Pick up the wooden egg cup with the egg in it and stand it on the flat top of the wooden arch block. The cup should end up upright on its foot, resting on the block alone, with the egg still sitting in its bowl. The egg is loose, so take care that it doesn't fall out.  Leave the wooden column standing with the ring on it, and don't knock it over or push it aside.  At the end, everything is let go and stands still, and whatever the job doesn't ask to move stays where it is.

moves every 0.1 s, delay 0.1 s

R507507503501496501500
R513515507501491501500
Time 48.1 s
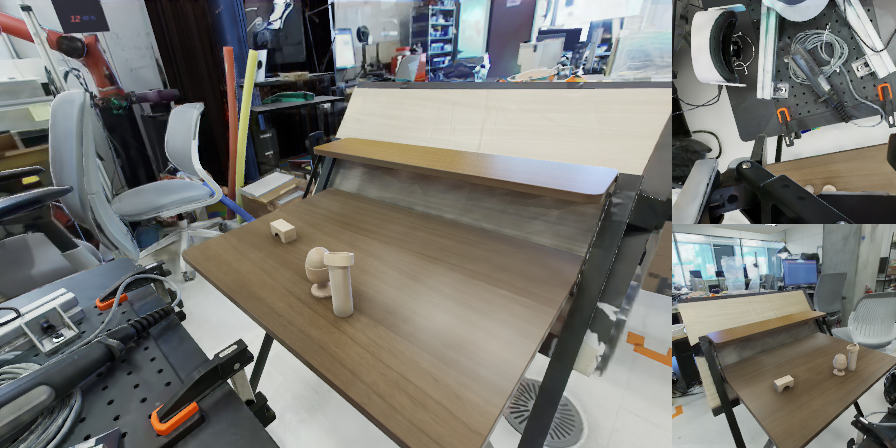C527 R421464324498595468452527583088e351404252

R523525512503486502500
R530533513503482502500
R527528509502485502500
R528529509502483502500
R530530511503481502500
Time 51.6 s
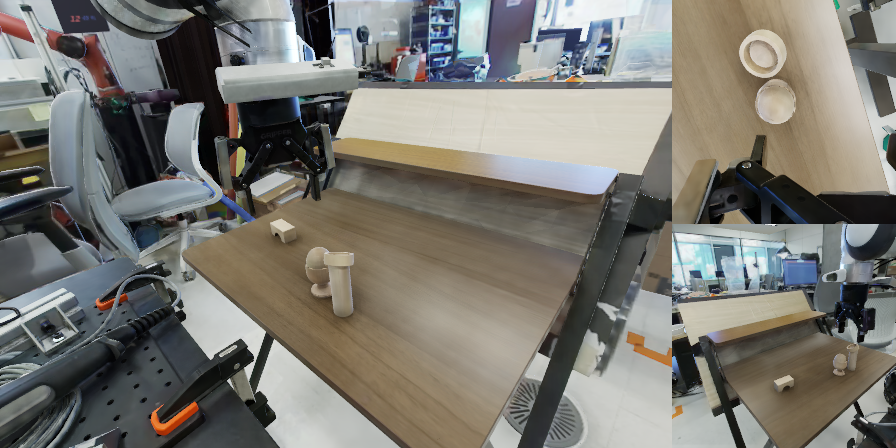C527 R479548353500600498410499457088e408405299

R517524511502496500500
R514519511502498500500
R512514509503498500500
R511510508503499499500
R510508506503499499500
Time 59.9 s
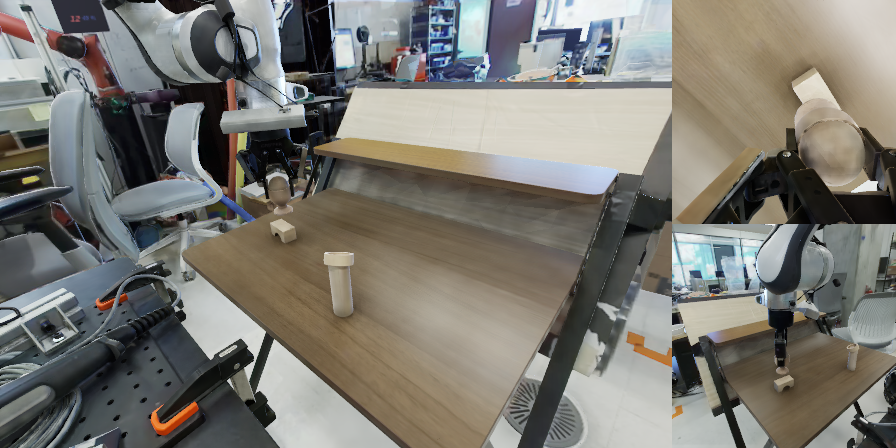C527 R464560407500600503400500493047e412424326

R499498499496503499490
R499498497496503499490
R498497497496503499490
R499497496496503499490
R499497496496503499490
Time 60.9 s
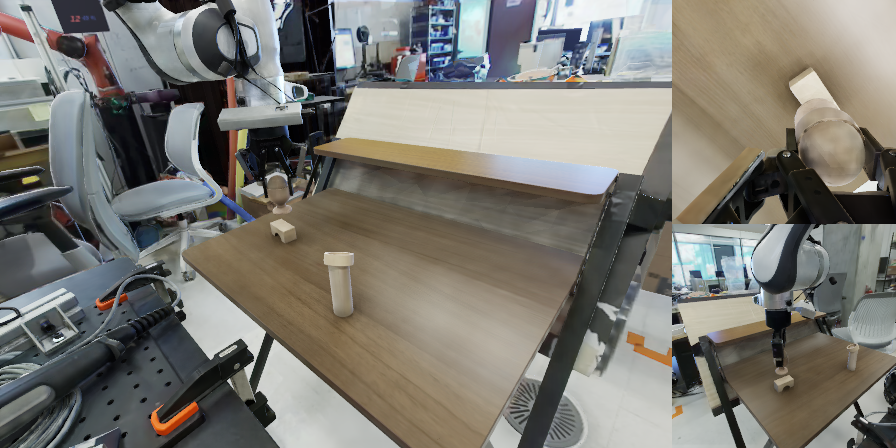C527 R464559407500600500400500496047e411425328

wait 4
R497504498
R494509497
R494509497
R494513497
R496514498
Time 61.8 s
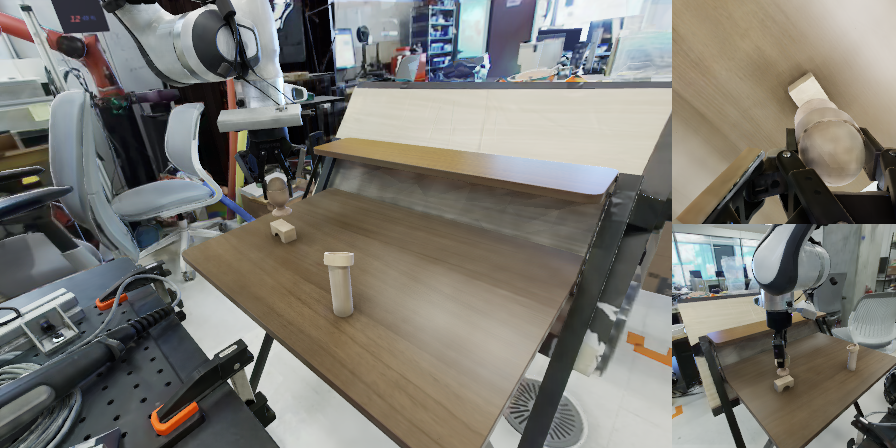C527 R463560406500600499400500496047e411425328

R497515500
R498515501
R498515502
R499515504
R499514504
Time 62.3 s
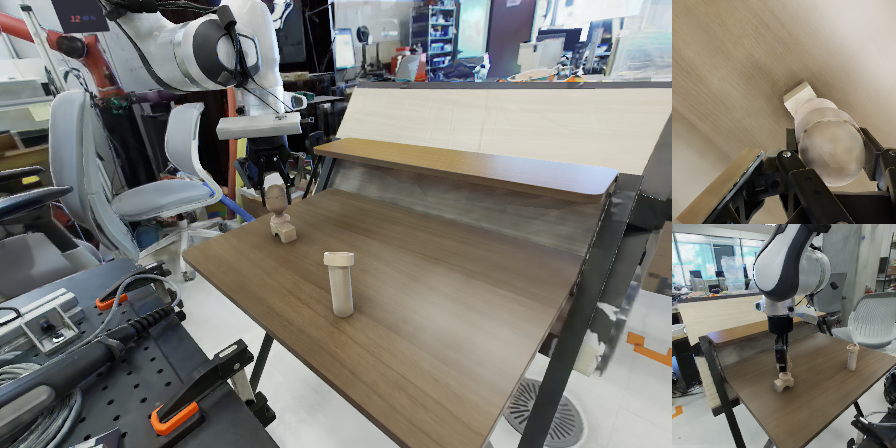C527 R462564405499600497400499496047e411426329

R499512505
R500510505503500499490
R500508505503500499490
R500506505503500499490
R500506506503500499490
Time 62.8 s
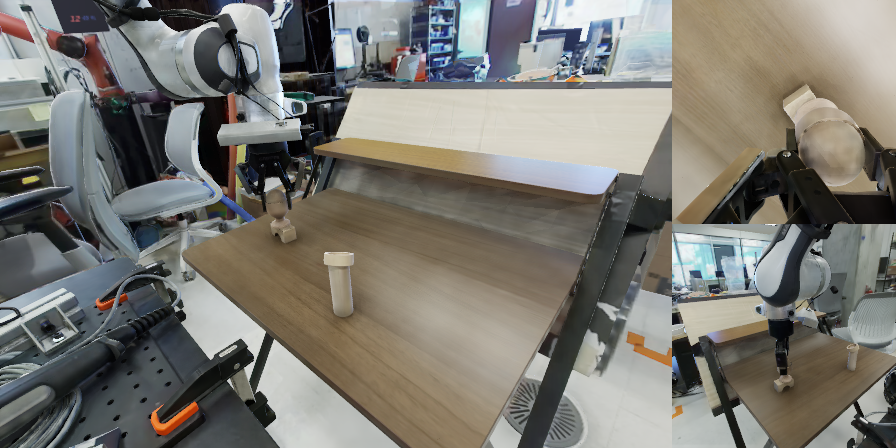C527 R462566405500600497400499496047e412427330

R500505506503500499490
R499505504
R499504501
R500502500
R500502499
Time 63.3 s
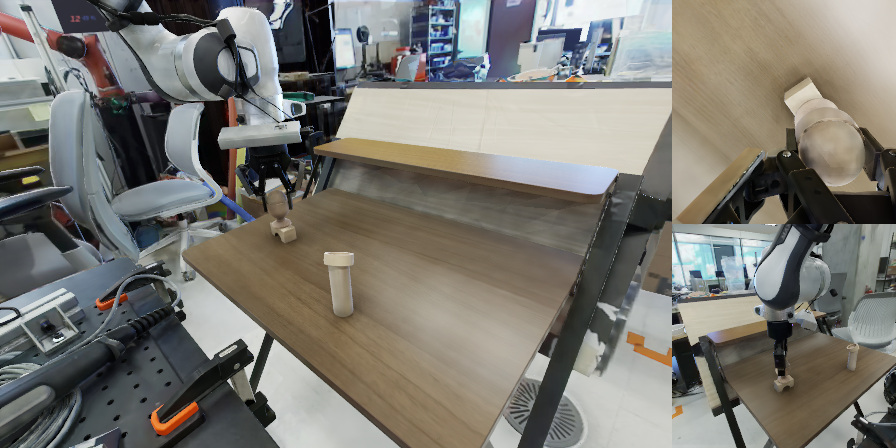C527 R462567406501600499400501495047e412428330

R500502499
R500502499
R500502499
R500502499500500500527
R500501499500500500527
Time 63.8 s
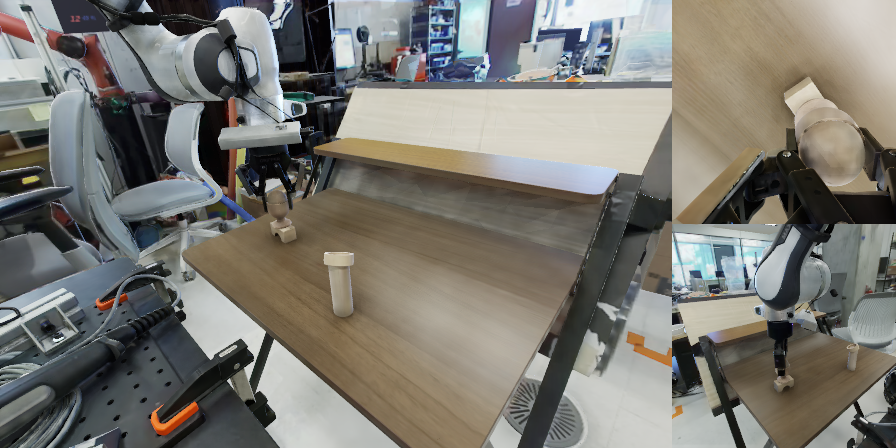C527 R462567406500600500400500495047e412428330

R500501499500500500527
R500501499500500500521
R500499499500500500513
hold
hold
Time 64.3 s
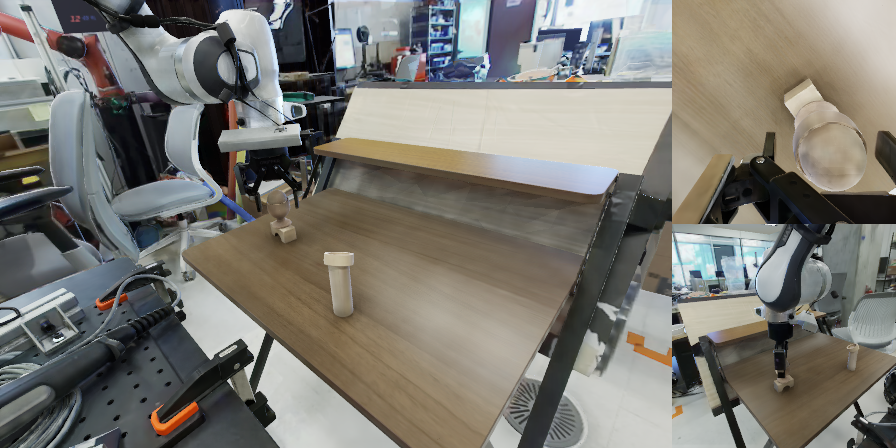C527 R462568406501600500400501495075e412428330

hold
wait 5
R500488500500500500513
R499478500500500500513
R499462499500500501510
R498450496
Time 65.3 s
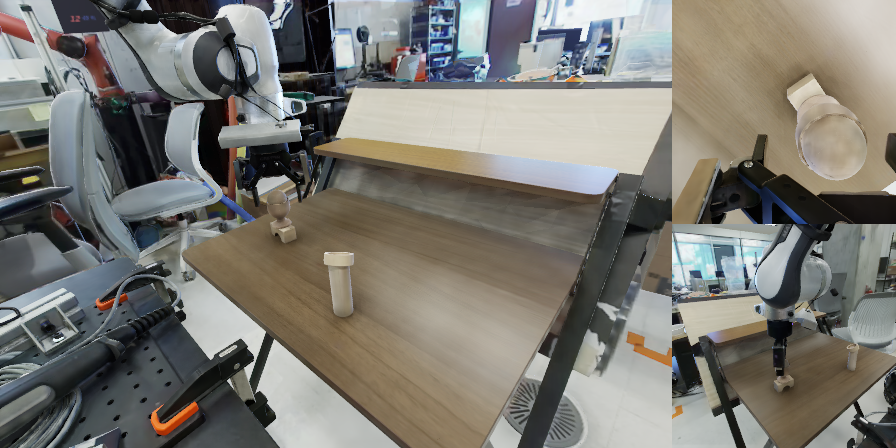C527 R463563408502600502400502496088e411425328

R496447493
R495449491
R494466490497500501500
R494482490497500501500
R494495491497500501500
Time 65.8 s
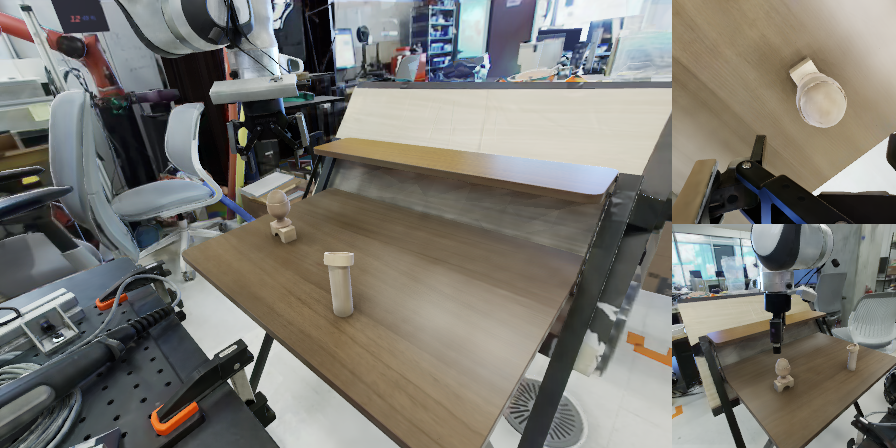C527 R464547408501600503400502496088e409419322

R495502492497500501500
R495503493497500501500
R496502495497500501500
R497500497
R498499499
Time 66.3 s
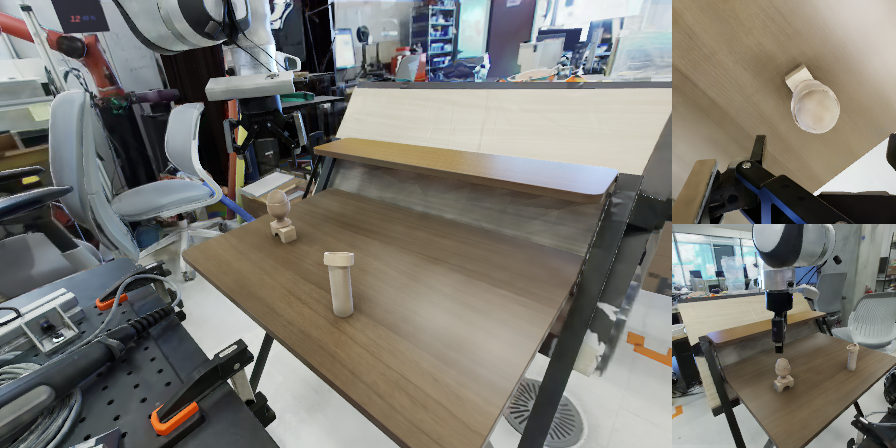C527 R462547406501600500400501496088e408418322

R500499500
hold
R501498502
R501498502
R501499502
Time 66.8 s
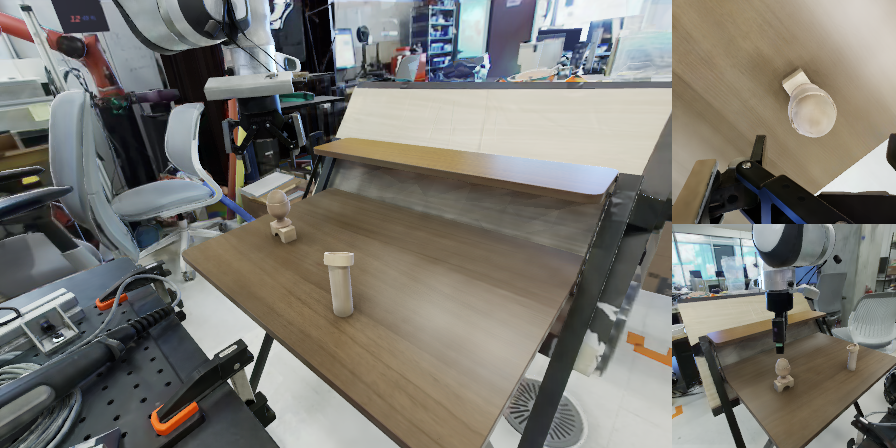C527 R462547406500600500400500496088e408418322

hold
hold
hold
hold
hold
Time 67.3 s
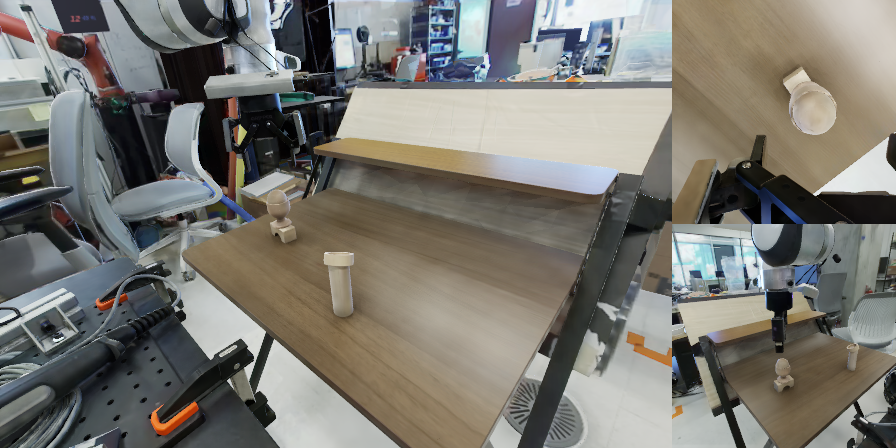C527 R462547406500600500400500496088e408418322

hold
hold
hold
hold
hold
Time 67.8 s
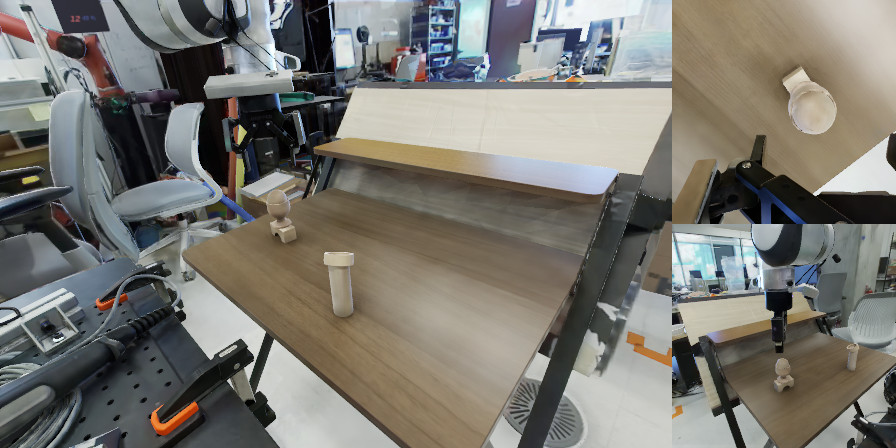C527 R462547406500600500400500496088e408418322

hold
hold
hold
hold
hold
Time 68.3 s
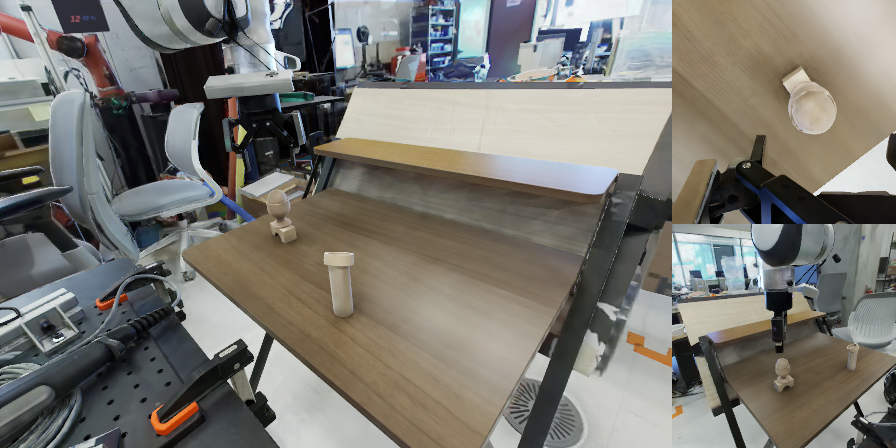C527 R462547406500600500400500496088e408418322

done
